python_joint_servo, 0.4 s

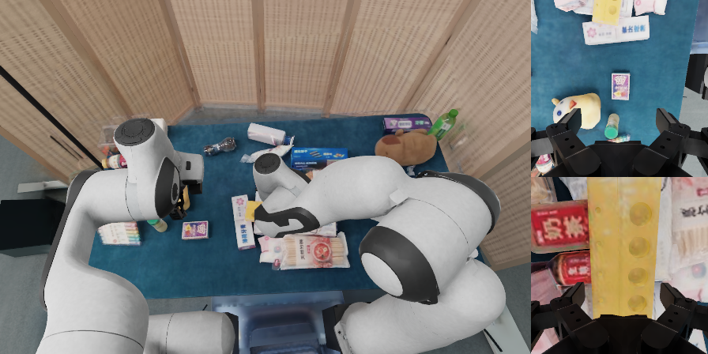R joints 8 9 24 -144 -13 147 99, 376 -6 81, -3 -9 -100, -98 17 1, 85. L joints 1 -41 0 -152 0 114 45, 341 256 322, 4 1 -100, -100 -2 -4, 85. Camera 8 39 1064, 46 -1 -89, -6 -100 -2
right.servo_j([0.144, 0.161, 0.427, -2.507, -0.231, 2.571, 1.730])
right.gripper.move(0.085)
left.servo_j([0.017, -0.720, -0.002, -2.658, 0.008, 1.981, 0.781])
left.gripper.move(0.085)

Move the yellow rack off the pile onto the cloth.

right.servo_j([0.153, 0.194, 0.410, -2.507, -0.269, 2.598, 1.758])
right.gripper.move(0.045)
